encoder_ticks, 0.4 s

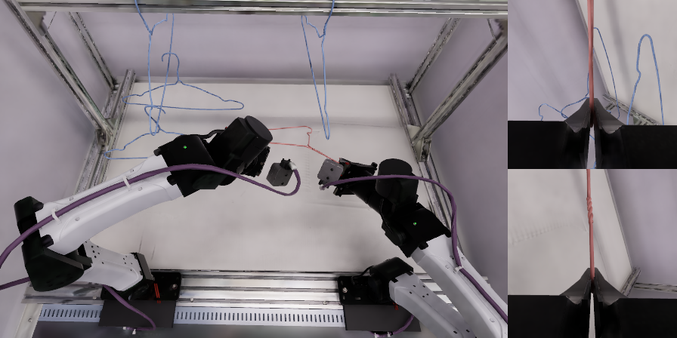R joints 23 40 30 -12 -8 -60, 275 -201 208, 79 49 -37, 55 -32 77, 3. L joints -60 82 83 -48 -29 69, 283 56 297, 72 -26 -64, -56 33 -76, 4. Camera -115 14 853, 49 1 -87, 2 -100 0
2307,2506,2393,1913,1956,1368,3,1370,2979,2995,1502,1715,2833,4

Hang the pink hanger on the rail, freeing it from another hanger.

2307,2506,2393,1913,1956,1365,43,1370,2980,2998,1501,1713,2827,0
